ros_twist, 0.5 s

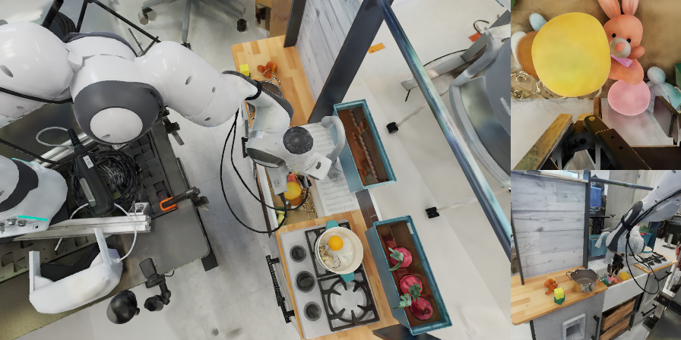R 702 -116 -49, 19 -1 -98, 7 100 1, 54. Camera 450 -341 883, 11 30 -95, 93 -35 0

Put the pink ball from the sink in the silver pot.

twist: {linear: {x: 0.000, y: 0.002, z: -0.030}, angular: {x: 0.00, y: 0.00, z: 0.00}}
gripper: {position: 0.053}
